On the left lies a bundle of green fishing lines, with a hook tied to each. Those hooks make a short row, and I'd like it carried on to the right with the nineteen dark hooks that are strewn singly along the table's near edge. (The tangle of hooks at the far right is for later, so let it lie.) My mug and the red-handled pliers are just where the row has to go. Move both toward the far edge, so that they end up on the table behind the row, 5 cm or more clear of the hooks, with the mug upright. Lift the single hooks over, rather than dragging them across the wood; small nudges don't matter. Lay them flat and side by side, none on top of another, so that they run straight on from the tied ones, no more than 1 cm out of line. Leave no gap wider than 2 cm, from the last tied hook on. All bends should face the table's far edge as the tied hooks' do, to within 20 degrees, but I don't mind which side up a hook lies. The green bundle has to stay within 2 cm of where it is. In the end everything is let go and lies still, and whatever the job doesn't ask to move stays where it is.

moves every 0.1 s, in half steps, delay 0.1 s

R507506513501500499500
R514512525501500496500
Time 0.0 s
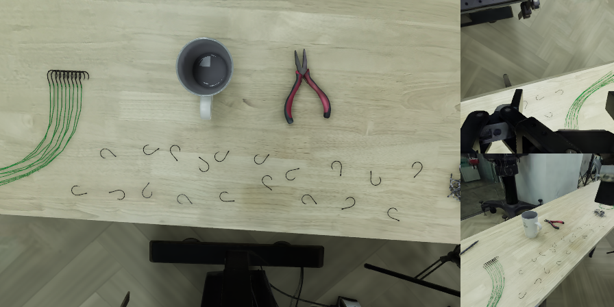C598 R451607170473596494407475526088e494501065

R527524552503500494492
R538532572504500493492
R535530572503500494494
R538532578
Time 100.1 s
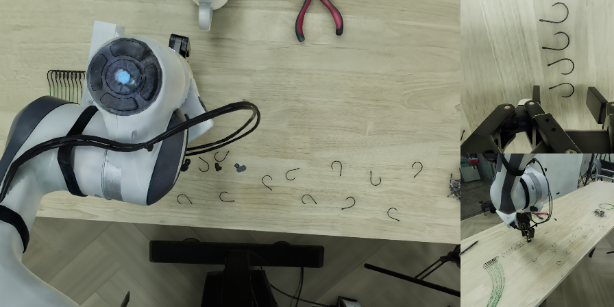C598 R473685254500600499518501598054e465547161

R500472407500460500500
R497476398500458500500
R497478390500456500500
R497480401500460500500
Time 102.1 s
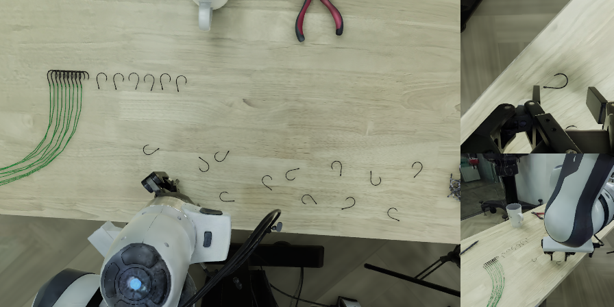C598 R474686205501600498433502575054e473524149

R499498484503466503500
R497502489503460503500
R499504490501462501500
R500504492501456501500
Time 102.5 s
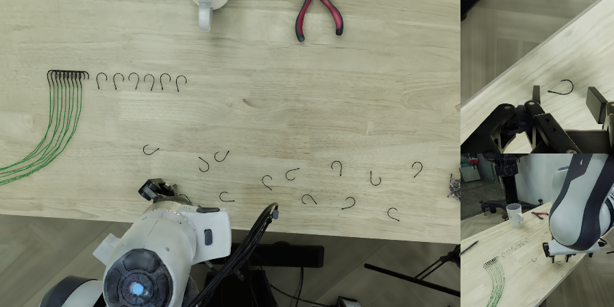C598 R474687204501600498423502564054e475524150

R499506493503448500500
R497506494503458500500
R499506493501472501500
R496504493501482501500
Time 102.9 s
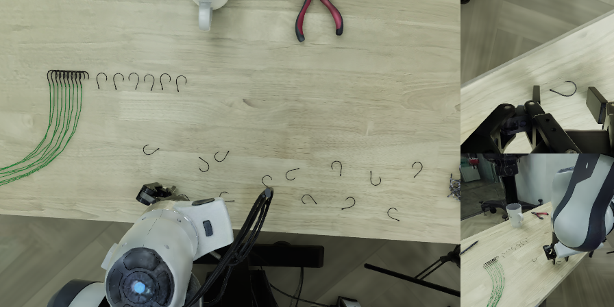C598 R474688203501600498413502550054e476525151

R496502496503488503500
R496500496504490501500
R496500496503490500500
R497500494503492500500
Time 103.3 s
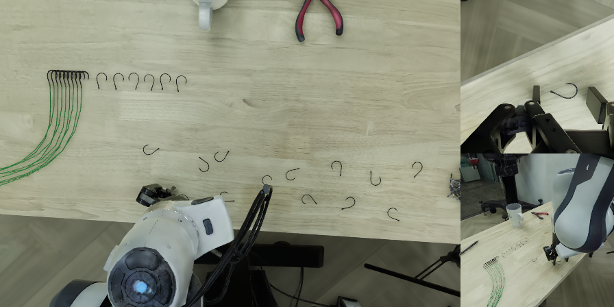C598 R474689203501600498412502548054e477525151

R497500494501494501500
R500500494
R501498496
hold
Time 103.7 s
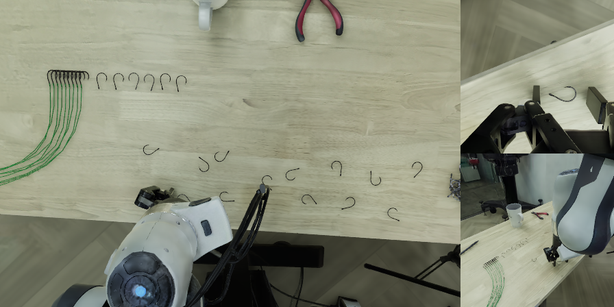C598 R474689203500600499411501545054e478525151

hold
R497496500
R497496500
hold
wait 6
